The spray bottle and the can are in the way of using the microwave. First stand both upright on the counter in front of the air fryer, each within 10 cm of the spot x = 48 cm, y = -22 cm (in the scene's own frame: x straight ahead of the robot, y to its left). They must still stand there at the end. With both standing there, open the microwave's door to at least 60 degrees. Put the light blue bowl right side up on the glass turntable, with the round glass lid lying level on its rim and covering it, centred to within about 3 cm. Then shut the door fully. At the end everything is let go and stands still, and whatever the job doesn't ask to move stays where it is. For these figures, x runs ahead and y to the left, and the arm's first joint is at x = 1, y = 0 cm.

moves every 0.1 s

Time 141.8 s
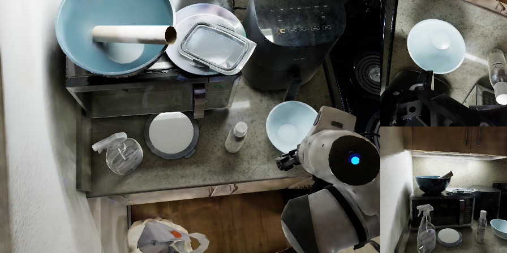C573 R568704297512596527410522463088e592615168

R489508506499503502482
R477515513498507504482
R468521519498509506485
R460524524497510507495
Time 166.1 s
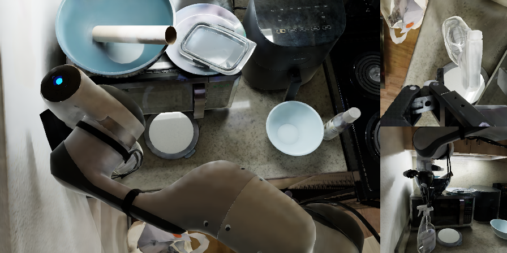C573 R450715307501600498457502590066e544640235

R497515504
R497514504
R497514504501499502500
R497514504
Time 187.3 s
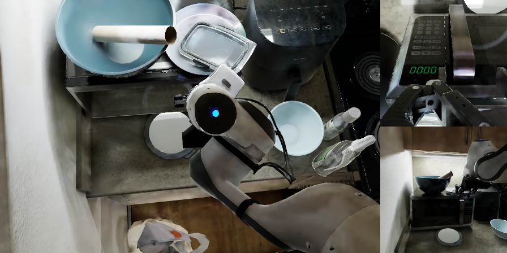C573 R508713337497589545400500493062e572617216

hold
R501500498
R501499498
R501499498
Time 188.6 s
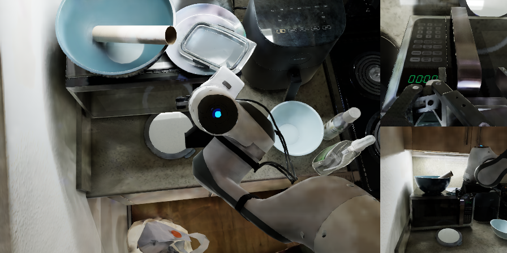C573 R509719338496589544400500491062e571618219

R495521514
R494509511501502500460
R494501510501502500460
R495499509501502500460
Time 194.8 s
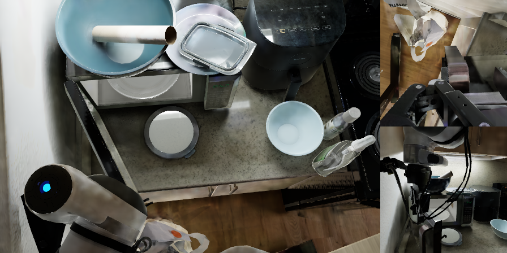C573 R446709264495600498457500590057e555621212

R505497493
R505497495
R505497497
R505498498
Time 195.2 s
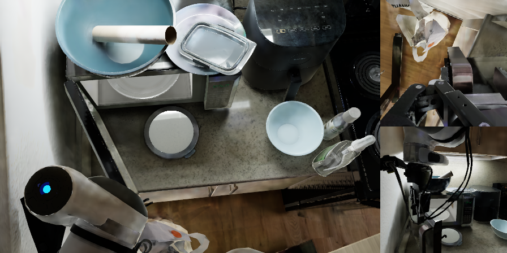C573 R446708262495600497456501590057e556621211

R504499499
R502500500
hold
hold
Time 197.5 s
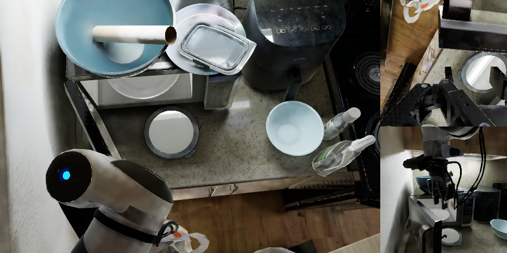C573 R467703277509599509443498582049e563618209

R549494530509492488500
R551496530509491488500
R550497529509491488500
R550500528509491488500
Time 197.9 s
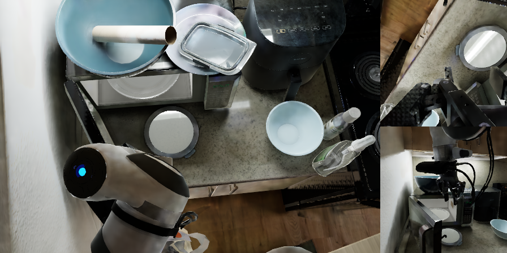C573 R480702286518597517436498577049e566616207

R549502528509491488500
R546504528509491489500
R545507529509491490500
R543510530510490490500
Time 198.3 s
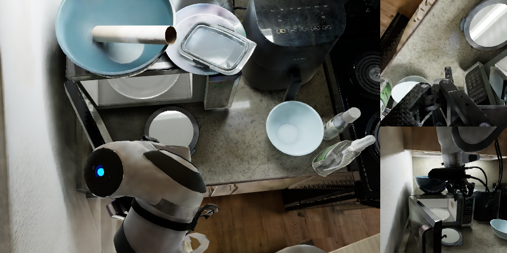C573 R493704294527593525430501571049e569615206

R543511529510490490500
R542514528510490490500
R541516528509490491500
R540517528509490491500
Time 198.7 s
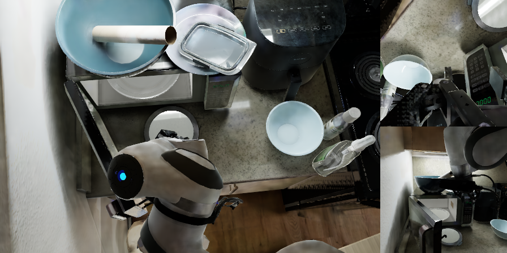C573 R505710302533588534424503565049e571615205

R530511520507492493500
R529511520507492493500
R530512521508491493500
R534515525509490492500
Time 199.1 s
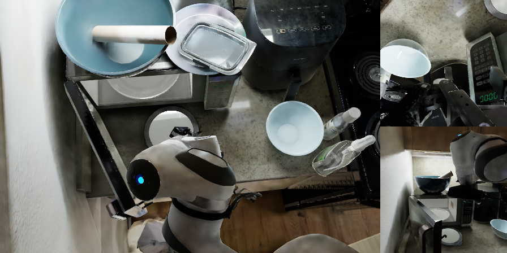C573 R514715307537583541420505560049e572615205

R528512520507492493500
R528513520507492493500
R528514522508492493500
R531517525509491492500
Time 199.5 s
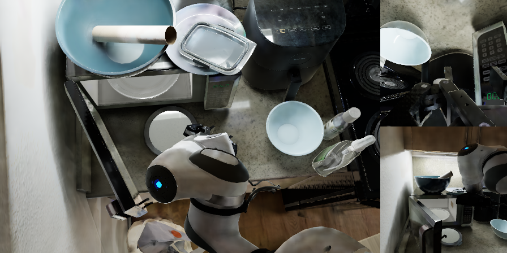C573 R523720313540578549417509555049e573615206

R524514520507493495500
R524516521507493495500
R525518523508493494500
R529521527509492492500
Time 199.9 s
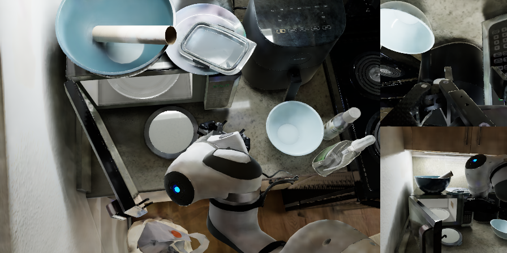C573 R532724318542572556414512550049e574615208

R521519522506493494500
R521521523506493494500
R522520525507492494500
R527522528508491493500
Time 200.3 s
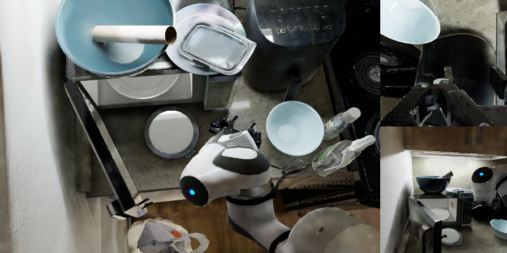C573 R541730324543565562412516545049e573616211

R520519522506493495500
R521521522506493495500
R521520524507492494500
R522521525507491494500
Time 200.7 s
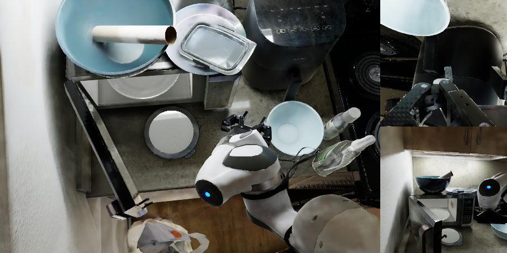C573 R549735330544558568411520540049e573617216

R525525527506491494500
R526527527506491494500
R519522522505493495500
R515524519504493496500
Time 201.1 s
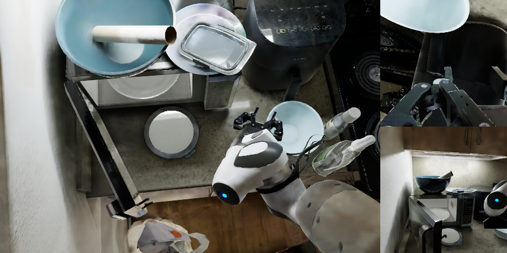C573 R559741335543552574410524536049e572620222

R510523517504494497500
R506519515504495498500
R505519514503496499500
R503517513503496499500
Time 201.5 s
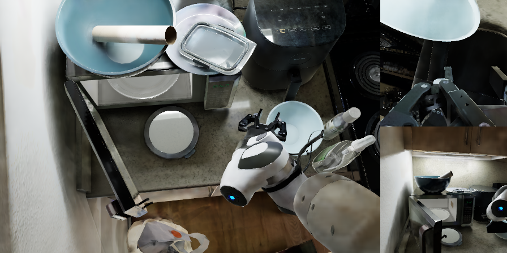C573 R562747336542550576409526534049e571622226

R502515513503496499500
R500512512503497499500
R499510512503498499500
R499509511503498499500
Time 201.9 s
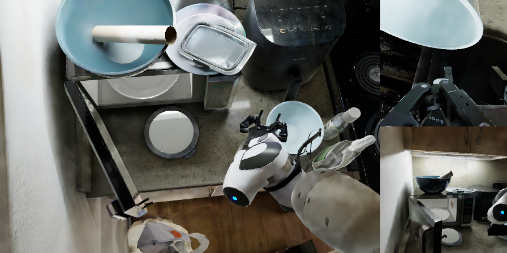C573 R564751337542550576409526533049e570623229

R499509511503498499500
R499508511503497499500
R499507511503497499500
R499507510503498500500
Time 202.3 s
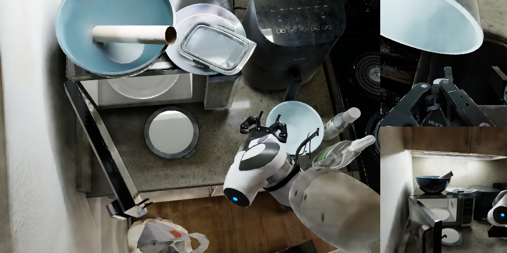C573 R564753337542549576409526533049e569624230

R498504510503498500500
R497503510503498500500
R497501511503498499500
R497500511503498499500
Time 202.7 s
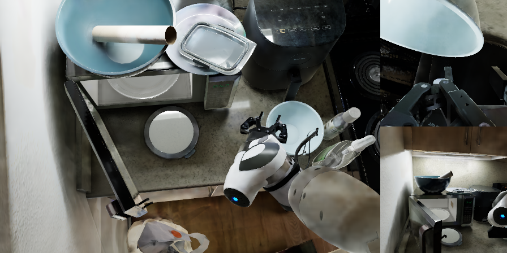C573 R565754337542549576409526533049e569625231

R497500510503498499500
R497500510503497499500
R497501508502498500500
R498501506
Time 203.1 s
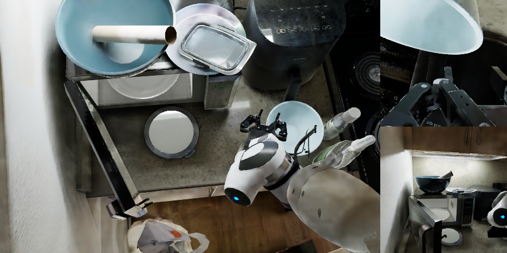C573 R564754339541548578409526532049e569625232

R498501503
R498500501
R498500499
hold
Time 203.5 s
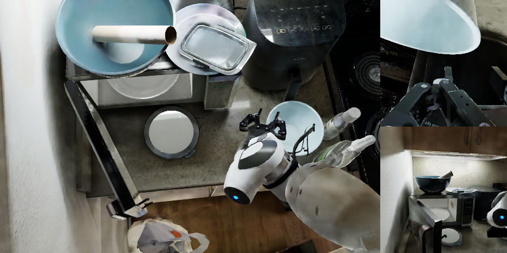C573 R564754339540547578409526532049e568626233

hold
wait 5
R502509497
R504519496
R506529495
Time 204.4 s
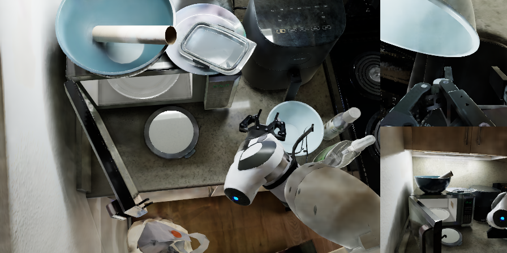C573 R564755339540548578409525532049e568626233

R508535495
R506527497
R504516499
R501506502501500499460
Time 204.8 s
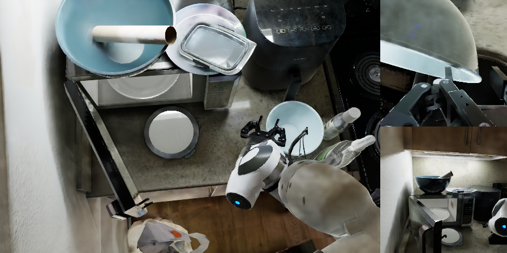C573 R566764337540548578409526531047e566630237

R499500504501500499460
R499499504501500500460
R498500504501500500464
R499501503500500500473
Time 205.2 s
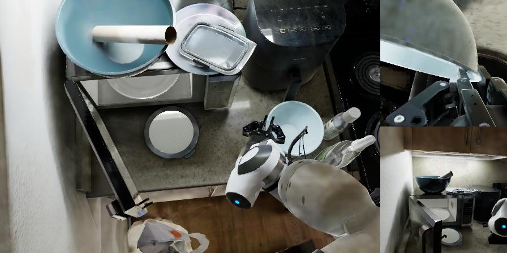C573 R566764338540548578409526532013e565630237

R499502502500500500483
R499502500500500500491
R500502500500500500492
R500502500500500500492
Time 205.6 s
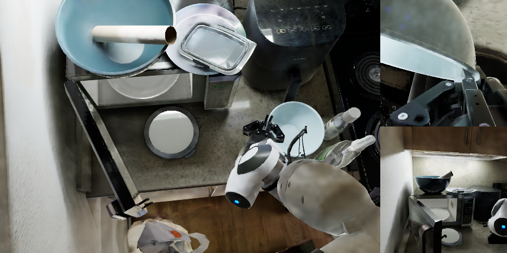C573 R566764338541547578409526532008e565630238

R500502500
hold
hold
hold
R492488496499497500492
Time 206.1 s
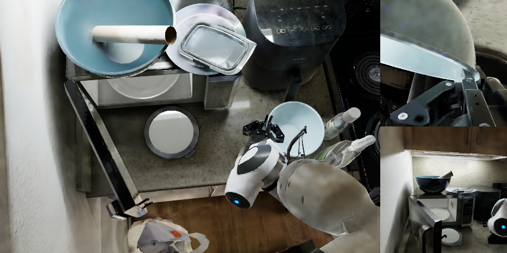C573 R566764338540547578409526532008e565630237

R485475493499495500492
R471462485499490500492
R461450477499485500492
R459448470499482499492
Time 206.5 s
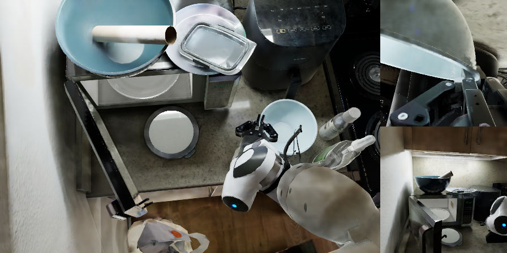C573 R556759337533548582406525523008e566627234

R461450466500482499492
R464455464500482498492
R476465470500486498492
R474470472499486498492
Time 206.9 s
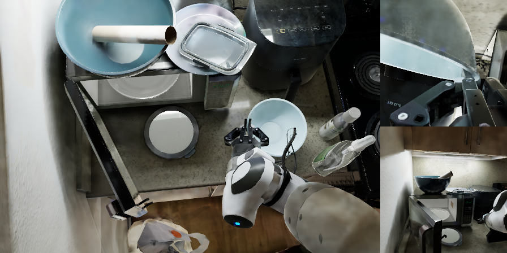C573 R545750330519547586403524508008e569621224

R470474473499486498492
R463475472499484498492
R471478476500487498492
R469480477500487498492
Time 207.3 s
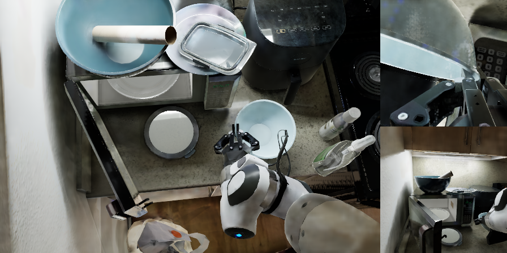C573 R534747325508548588403524496008e570619220

R467483477500486498492
R461484476500484498492
R468485479500487498492
R467485479501487499492
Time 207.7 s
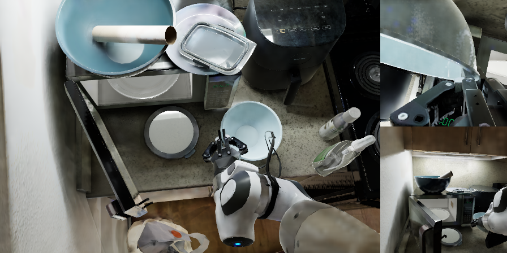C573 R524746321497548588405525483008e569619218

R464486479501486499492
R459486478500485500492
R466486481500488500492
R464486482500488500492
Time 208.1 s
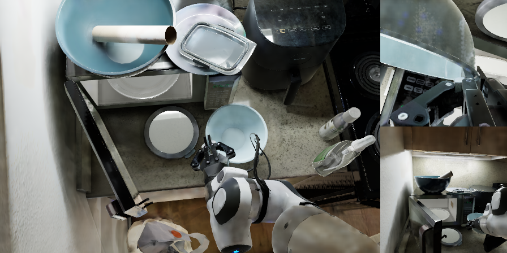C573 R513746316486548587408526471008e568619217

R461486483500487500492
R456486481500485500492
R464488485500487501492
R462490487500488501492
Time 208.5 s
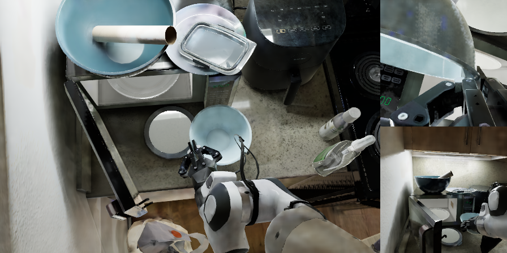C573 R501744312475547585412526459008e566619217

R459492490500487500492
R453493491500486500492
R449495498500487500492
R448497506500489500492
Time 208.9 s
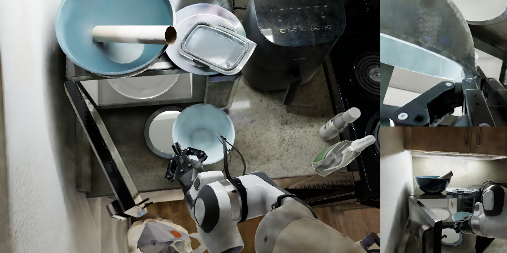C573 R489742311464546581418526449008e564620219

R449498512500490500492
R451499519500491500492
R453500524501493499492
R455500528501494499492
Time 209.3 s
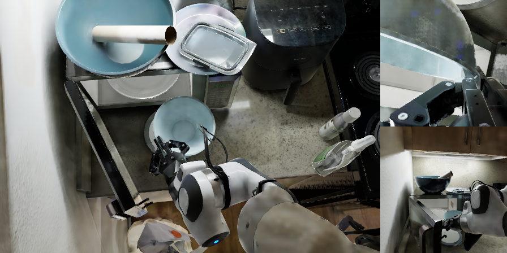C573 R477743315458545579421525444008e560624224

R466500521501495499492
R467500524501495498492
R467499527501495498492
R466498530501496498492
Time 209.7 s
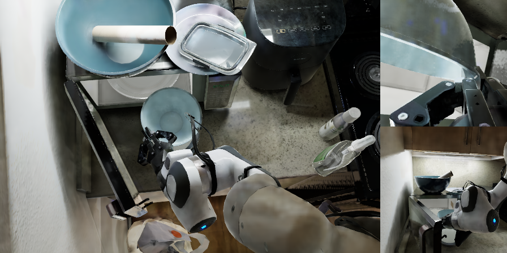C573 R467744324455543579422524442008e555630231

R467498536502496498492
R468499540502497498492
R472500538502497498492
R472500539502498498492
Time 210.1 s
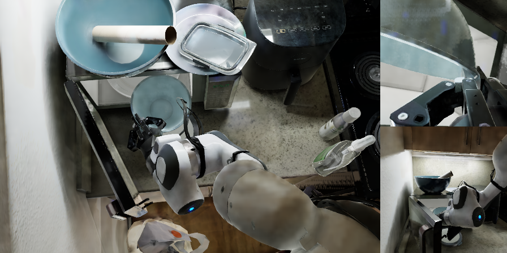C573 R459744335454541579422525442008e551637238

R472500541502499498492
R474499536e491528522
R475499538502501498492e490531522
R476500541501503498492
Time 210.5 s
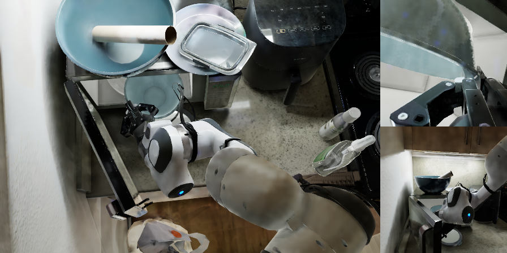C573 R455745345455539580422526443008e549644244

R479499535501503499492
R477499537501503499492
R476498539501503498492
R480497531
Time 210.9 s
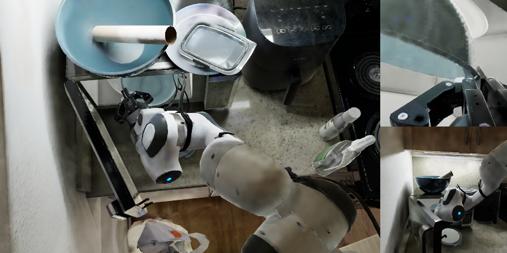C573 R450747357460538583418526449008e546654249

R480497535500501498492
R479497538500502498492
R478497541
R477498541501501497492
